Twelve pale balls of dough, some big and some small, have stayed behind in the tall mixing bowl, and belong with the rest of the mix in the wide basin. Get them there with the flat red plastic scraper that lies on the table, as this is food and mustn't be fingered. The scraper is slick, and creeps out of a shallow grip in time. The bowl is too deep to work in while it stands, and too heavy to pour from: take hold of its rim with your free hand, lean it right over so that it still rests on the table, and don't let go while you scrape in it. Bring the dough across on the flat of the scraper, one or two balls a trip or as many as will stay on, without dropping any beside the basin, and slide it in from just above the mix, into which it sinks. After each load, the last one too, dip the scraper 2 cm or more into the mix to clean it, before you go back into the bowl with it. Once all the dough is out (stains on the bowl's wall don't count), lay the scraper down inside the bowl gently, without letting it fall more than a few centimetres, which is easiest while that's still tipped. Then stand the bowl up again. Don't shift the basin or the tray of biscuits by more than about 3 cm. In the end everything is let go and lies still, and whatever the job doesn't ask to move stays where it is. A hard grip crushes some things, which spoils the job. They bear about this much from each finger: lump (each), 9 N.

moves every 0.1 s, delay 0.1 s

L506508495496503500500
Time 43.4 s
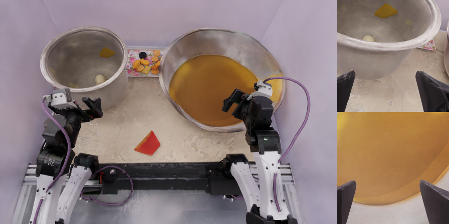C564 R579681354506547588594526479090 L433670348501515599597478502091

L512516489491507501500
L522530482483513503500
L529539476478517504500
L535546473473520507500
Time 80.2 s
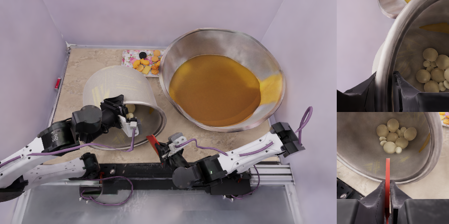C564 R498682310442514580581517556005 L470663343559534573507588453020

R499497500 L503503496494499494490
R499497500 L502502498496498495490
R499497500 L501501500498498497490
R499498500
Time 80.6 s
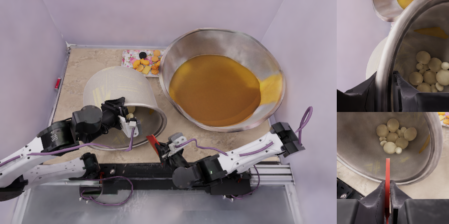C564 R498682310442514580581517556005 L471663342560535571511585449019

R499498500
hold
hold
hold
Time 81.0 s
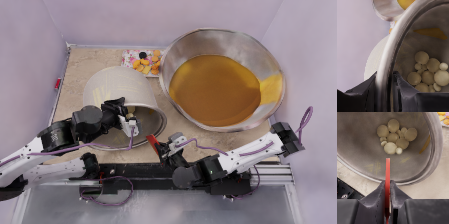C564 R498681310442514580581518556005 L471663342560535572512585448019

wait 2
R495507502498500498495
R490514503497501496495
R482526507495502492495
R478536512493502488495
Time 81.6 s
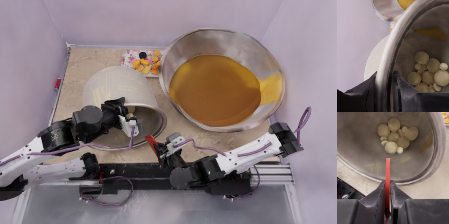C564 R495683310443516581582516555005 L471663342560535572512585448019

R482533512493502489495
R483533514493501490495
R483533516493502491495
R481535520493503490495
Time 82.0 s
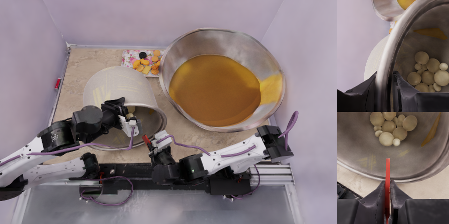C564 R488693315449526582586509551006 L471663342560535572512585448019

R480536525494503490495
R482534528495503491495
R484530530496504492495
R484524534499504494495
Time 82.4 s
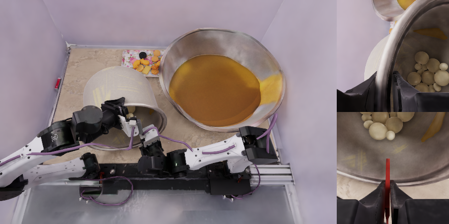C564 R483705324458536584590501545006 L471663342560535572512585448019

R485519537501504496495
R487515539503504497495
R488510542504505498495
R486505543505505498495
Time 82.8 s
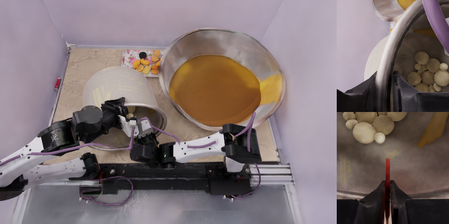C564 R481712336467537587592494538006 L471663342560535572512585448019

R487501536505504500495
R489502534505503499495
R490503533505503500495
R491502533504504500495
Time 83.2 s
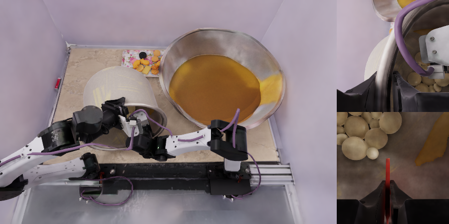C564 R478713345471534590594491533005 L471663342560535572512585449019

R492501534504504500495
R492502528504504501495
R491503524504504503495
R491504517502504508495
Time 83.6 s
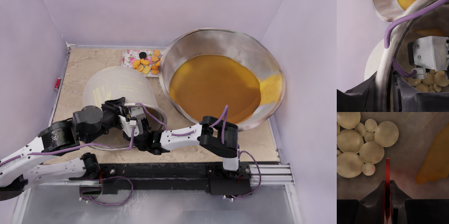C564 R474715355475530592595490528006 L471664342560535572512585449019

R493504512500504512495
R495504508498505515495
R495505505497505518495
R495506502496505519495
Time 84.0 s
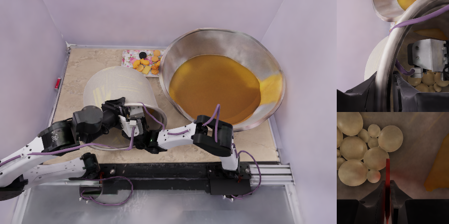C564 R472716356475528593596498526006 L471664342560535572512585449019

R494507500496505520495
R494508499495505521495
R493508499495504522495
R491507499495504524495
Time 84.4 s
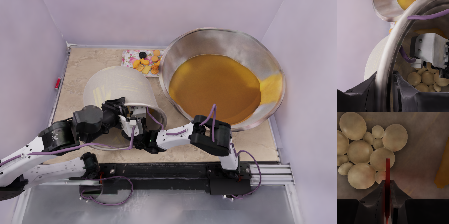C564 R470718356476527593597515521006 L471664342560535572512585449019

R489506499494503525495
R486506499494502527495
R485505499494501528495
R483504501495501529495
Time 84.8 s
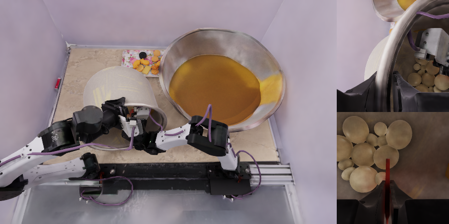C564 R468720356475526593593532516006 L471664342560535572512585449019

R482502502495501530495
R482500505495502529495
R483498507495502529495
R483496509495501529495
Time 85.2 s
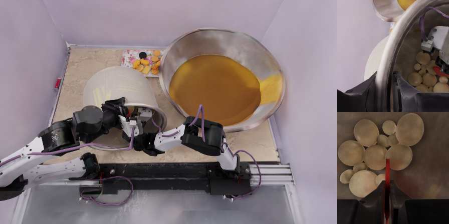C564 R464722357472524593584552512006 L471664342560535572512585449019

R481493509496501531495
R479489509496501532495
R477487508496500533495
R475484507496500533495
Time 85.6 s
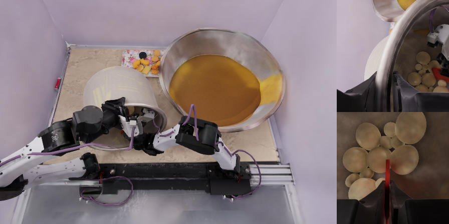C564 R462724359472520594572569507006 L471664342560535572512585449019

R475482506496499534495
R476481505496499534495
R478480505496499533495
R481480505496500532495
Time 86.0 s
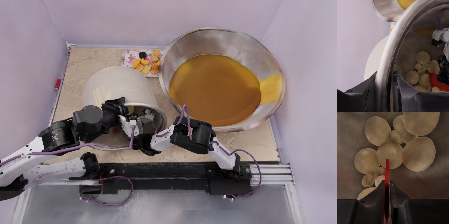C564 R456723359468517593554584504006 L471664342560535572512585449019

R482478505496500533495
R481476504496500534495
R482476503497500535495
R481475503497499536495
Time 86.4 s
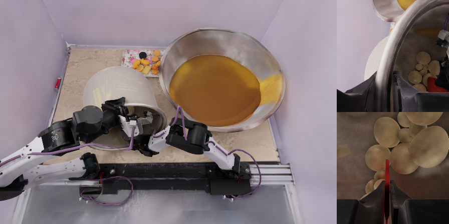C564 R453723360467514593538593500006 L471664342560535572512585449019

R481473502498499536495
R480470501499499537495
R479467500500498537495
R480463500502499538495
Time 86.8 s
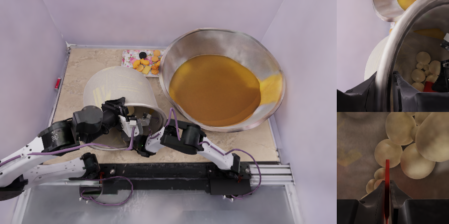C564 R447722362466506594510599497006 L471664342560535572512585449019

R481461499503499537495
R482459497503499531495
R482457494503499526495
R487462490503498513495
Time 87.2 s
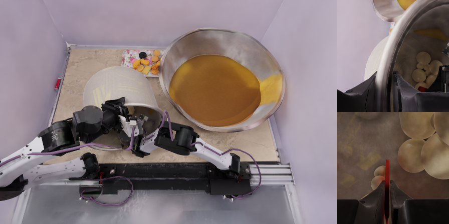C564 R442716363468496595485599500005 L471664342560535572512585449019

R491468488504496502495
R494477489504495496495
R496478491505494493495
R496478491504494494495
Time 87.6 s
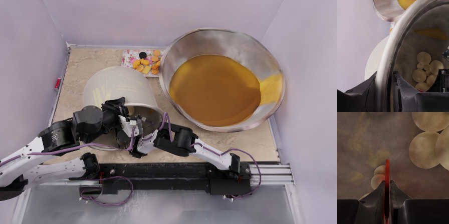C564 R441713362470494595484599501006 L471664342560535572512585449019

R495479491504494495495
R495481491503494498495
R495482491503494499495
R495482491503494499495
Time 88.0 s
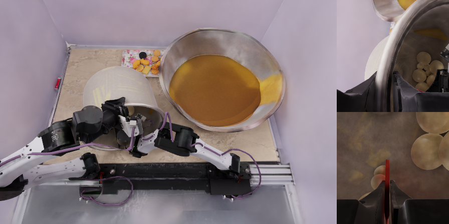C564 R441713362470494595488599502006 L471664342560535572512585449019

R495482491503494499495
R495483492502494500495
R495485493501495502495
R496488494501496503495
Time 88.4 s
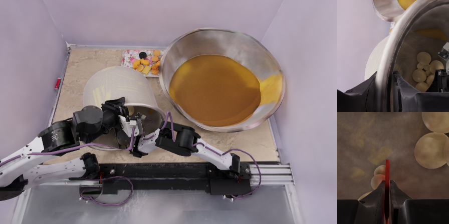C564 R441710361467494594491600503006 L471664342560535572512585449019

R496492495501497503495
R496494496500497503495
R497495496500497503495
R497495496500497503495
R497495496500498503495
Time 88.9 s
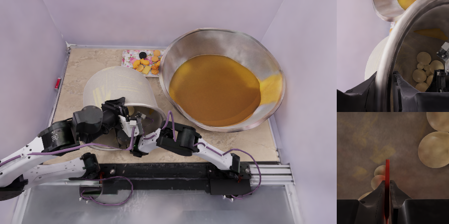C564 R441709361466494594491600504005 L471664342560535572512585449019

R497495497500498503495
R497496497500498503495
R497496498
R498496498
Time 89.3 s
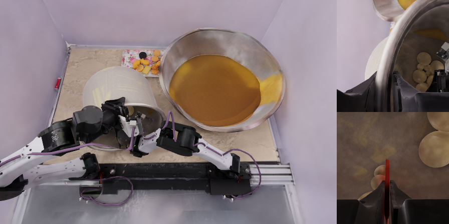C564 R440709360465493593490599503005 L471664342560535572511585449019

R499497499
R500497500
R501498501
R501498502
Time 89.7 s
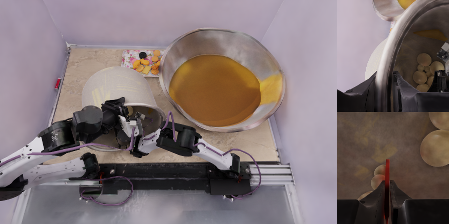C564 R440709360464493593489599503005 L471664342560535572511585449019

R501499502
R501499502
R501500502
R501500502
R501500502
R501500502
R501500502
R503500500498501500495
R505500499497501500495
R510502495493501501495
R514506491489501501495
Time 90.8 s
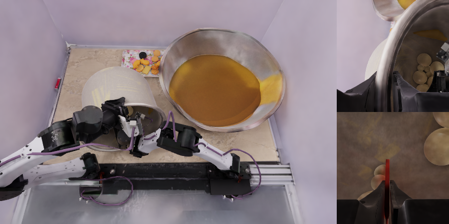C564 R440706359462492592485599502006 L471664342560535572511585449019

R520513490488502495495
R525519493488504489495
R529524498492505483495
R531526501496506479495
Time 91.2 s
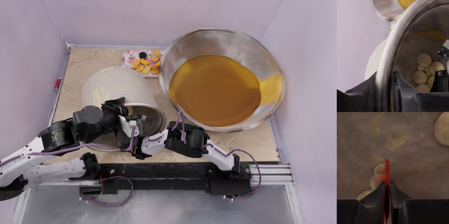C564 R442701353458498591482598494006 L471664342560535572511585449019

R528527503502507478495
R524527505507508478495
R520527507511508482495
R518525510514509487495
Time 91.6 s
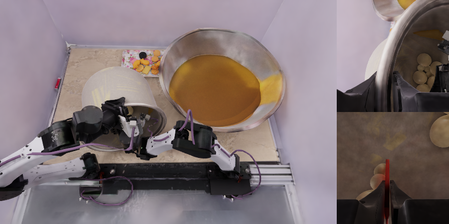C564 R446700350457501590494600496006 L471664342560535572511585449019

R516526512514509495495
R514534513512509499495
R513539513507509501495
R511533513503507504495
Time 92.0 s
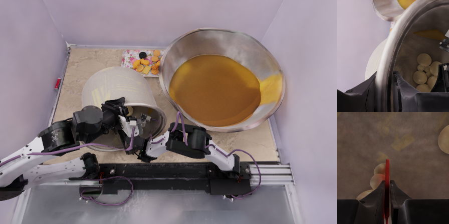C564 R447702350458488590491599509006 L471664342560535572511585449019

R510522513498507503495
R509517513494507500495
R509520512491507494495
R509521512488507490495
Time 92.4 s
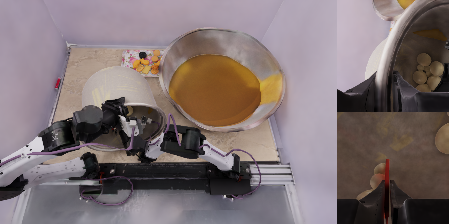C564 R447703350459486590485598509006 L471664342560535572511585449019

R511519512490507490495
R513519512493507491495
R514527511495508491495
R513536511496508489495
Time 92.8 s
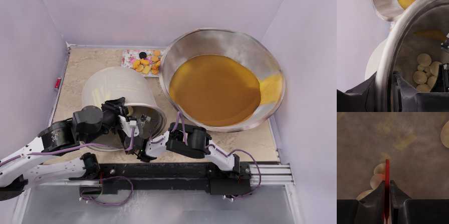C564 R446698350458491590484599503006 L471664342560535572511585449019

R513536511496508489495
R514534511497508489495
R513530510497507490495
R510523509498506493495
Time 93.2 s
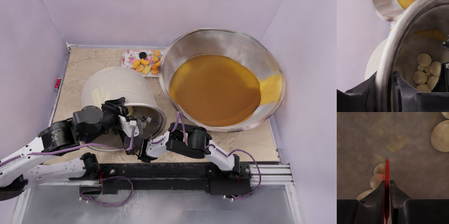C564 R448703351460496592490599500006 L471664342560535572511585449019

R506515507499504496495
R503509504500502498495
R501507503
R500505502
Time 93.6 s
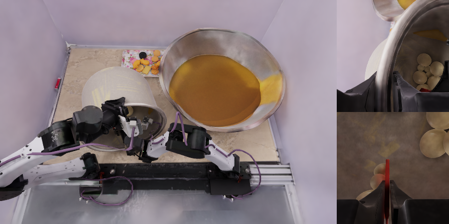C564 R449706352463498593493600500006 L471664342560535572511585449019

R500502502
R500499502
R500498502
R501498502
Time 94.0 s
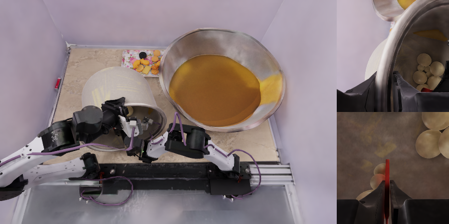C564 R449707352463498593494600500006 L471664342560535572511585449019

R500498501
hold
R500498499
hold
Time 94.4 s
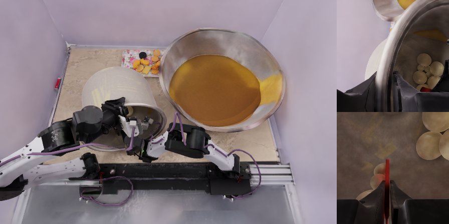C564 R449707353463498593493600500006 L471664342560535572511585449019

hold
hold
hold
hold
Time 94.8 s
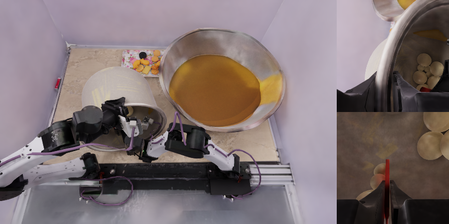C564 R449707353463497593493600500006 L471664342560535572511585449019

R502498495
R504495491
R508489483500501501495
R511480476
R516469466501501505495
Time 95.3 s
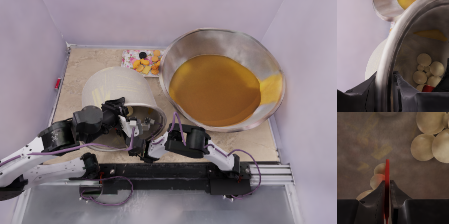C564 R452711351464500593498600499006 L471664342560535572511585449019

R520457458502500508495
R530446455500498509495
R538443455499497508495
R548443458497494505495
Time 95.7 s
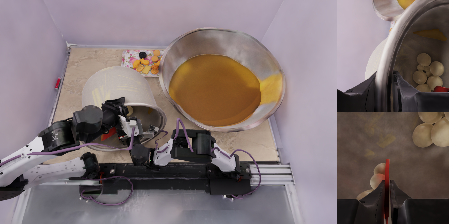C564 R459703337460499592497600500006 L471664342560535572511585449019

R552446460496491502495
R553457467497487498495
R551468472498485495495
R545478477499483494495
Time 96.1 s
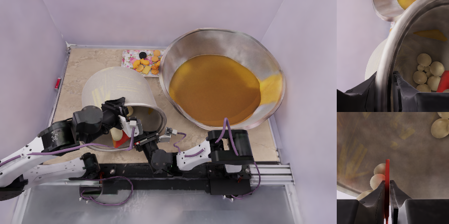C564 R478686328452499588494600498006 L471664342560535572511585449019

R538486477499481493495
R532489479499481492495
R529490480499480492495
R526492483499481493495
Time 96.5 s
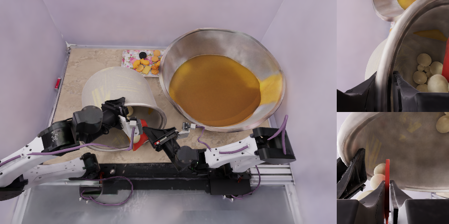C564 R491677324440499580496600498006 L471664342560535572511585449019

R525496486498482493495
R523500492498485493495
R522501496497486493495
R521501498496487494495
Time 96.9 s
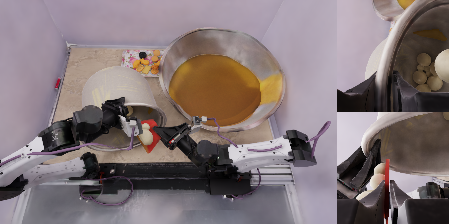C564 R499671322430499572496600498006 L471664342560535572511585449019

R521499500496488494495
R522495504495489495495
R524489507495490496495
R525482514497492499495
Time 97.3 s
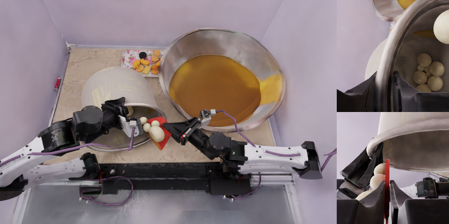C564 R509670327426504567501600495006 L471664342560535572511585449019

R525474516498493502495
R522475519500495505495
R519477520501495506495
R515481523502495507495
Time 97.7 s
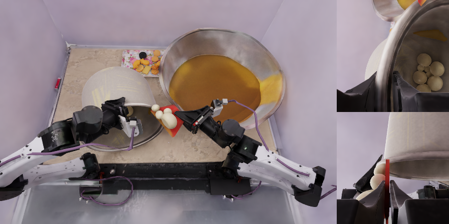C564 R518666336428503569499600495006 L471664342560535572511585449019

R514480527504496509495
R512482534507497509495
R512485540509497509495
R515490547511497506495
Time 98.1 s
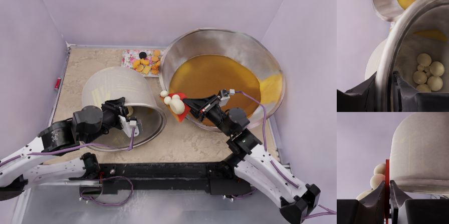C564 R526666352433500574496600497006 L471664342560535572511585449019

R517491550512496505495
R518490548513495504495
R518490544513494504495
R519491540513494504495
